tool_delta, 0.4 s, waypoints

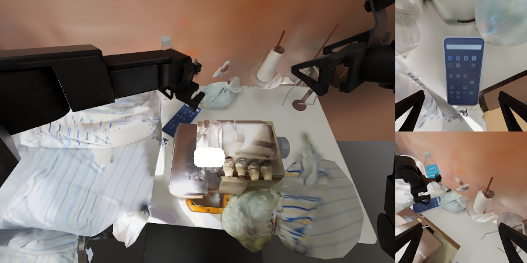R 237 240 304, -50 50 71, 82 0 57, 99. L -53 488 393, 2 100 2, 84 0 -55, 99. Base. Camera 577, 0 87 49, 100 0 0

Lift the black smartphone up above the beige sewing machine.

R500500500500500500501 L496498567500499499501 B500500500
